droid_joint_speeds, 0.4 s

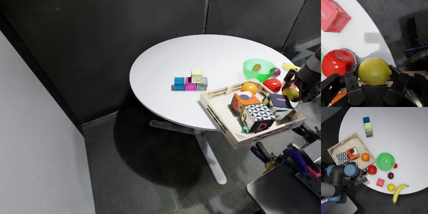R joints -224 -77 147 -169 -85 62, 374 -141 64, 17 -4 -98, -95 26 -17, 57. Camera 126 542 548, 66 -23 -71, -41 -91 -8

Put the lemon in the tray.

[-0.02, -0.21, -0.03, 0.24, 0.00, -0.02, 0.80]
